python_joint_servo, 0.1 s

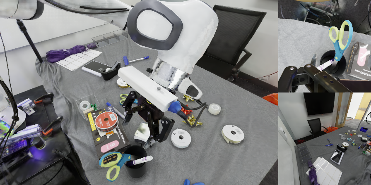R joints -23 48 -32 -69 -4 88 -59, 376 -517 239, -59 0 -81, -9 99 7, 88. Camera 269 -723 610, 40 62 -67, 81 -58 -5
arm.servo_j([-0.410, 0.832, -0.560, -1.211, -0.064, 1.544, -1.028])
arm.gripper.move(0.088)

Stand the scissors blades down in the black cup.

arm.servo_j([-0.441, 0.916, -0.550, -1.040, -0.051, 1.440, -1.034])
